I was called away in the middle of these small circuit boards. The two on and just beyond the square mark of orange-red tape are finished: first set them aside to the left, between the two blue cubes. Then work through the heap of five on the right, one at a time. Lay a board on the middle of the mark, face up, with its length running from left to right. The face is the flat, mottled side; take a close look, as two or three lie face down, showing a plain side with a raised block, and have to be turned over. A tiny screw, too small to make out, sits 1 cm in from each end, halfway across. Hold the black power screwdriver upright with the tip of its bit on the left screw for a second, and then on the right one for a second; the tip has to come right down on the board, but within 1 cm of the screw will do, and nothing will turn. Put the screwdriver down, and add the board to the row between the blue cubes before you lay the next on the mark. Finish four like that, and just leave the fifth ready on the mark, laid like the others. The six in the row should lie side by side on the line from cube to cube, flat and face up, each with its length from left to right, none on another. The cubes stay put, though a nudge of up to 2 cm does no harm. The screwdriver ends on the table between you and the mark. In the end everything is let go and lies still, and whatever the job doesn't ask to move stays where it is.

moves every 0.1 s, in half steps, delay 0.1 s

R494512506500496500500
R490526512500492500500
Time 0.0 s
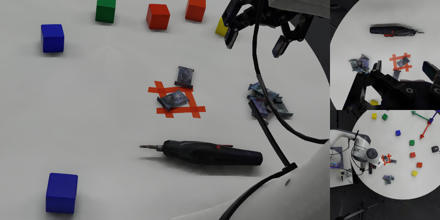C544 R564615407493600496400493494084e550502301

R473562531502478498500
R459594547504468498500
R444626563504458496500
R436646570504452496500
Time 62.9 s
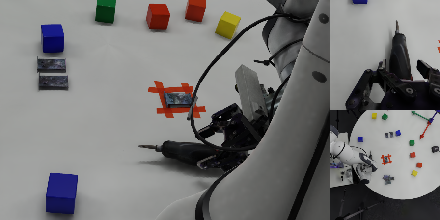C544 R551667391433574500499499600070e556518339

R504520502498498502510
R504514500
R502508500
hold
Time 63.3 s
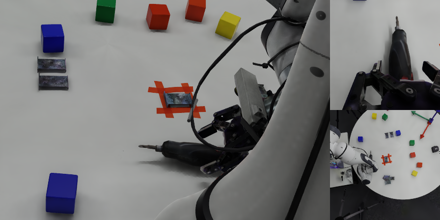C544 R552670391433574499499500600084e556520341

R496494500
R496492500
R498492500
R498492500
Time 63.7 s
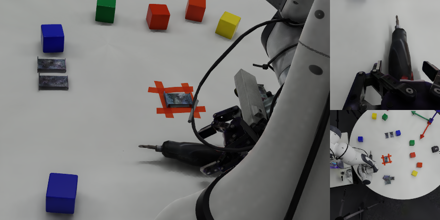C544 R552670391432573499498500600084e557521342

R498494498
R500478498
R500464498
R500436502502496498500
R500414502502492496500
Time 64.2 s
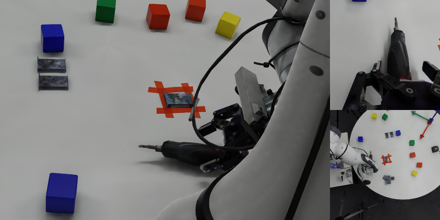C544 R552668392432573499498499600084e556520341

R498426514508472488500
R493448526515456480500
R487478544523432473500
R480504562529416467500
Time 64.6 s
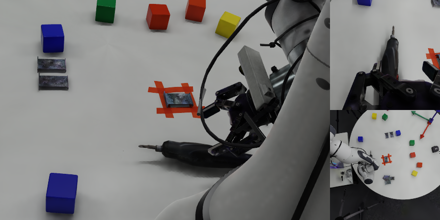C544 R552658396435576495483492598084e555515335

R482522576535406463500
R486532584537400463500
R490538588539398463500
R496540592539398463500
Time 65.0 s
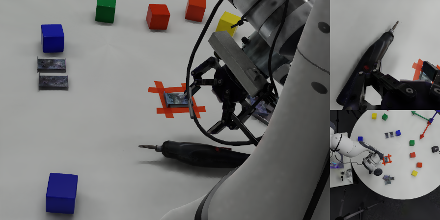C544 R548658406454587484439482577084e549516337

R496540594539398463500
R496538594539398463500
R494534596539400463500
R492532596539400465500
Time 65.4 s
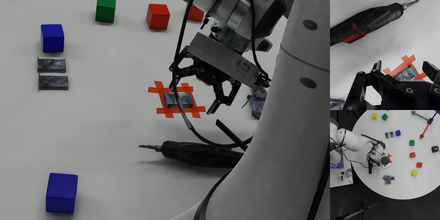C544 R547662420482597486405486527084e543519342

R492536582533416471500
R492540570527430475500
R497546548518454482500
R499552534512470488500
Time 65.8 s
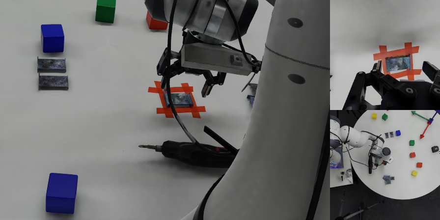C544 R546667429497600497401496489084e540523345

R499544524506482492500
R499536520504488494500
R497522520504492494500
R496512518506494496500
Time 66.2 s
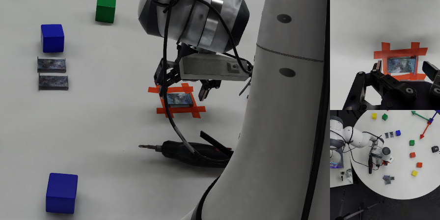C544 R546672430498600497401498484084e539525348

R496506518506494496500
R494504516504494496500
R494504514504494496500
R494504514504494496500
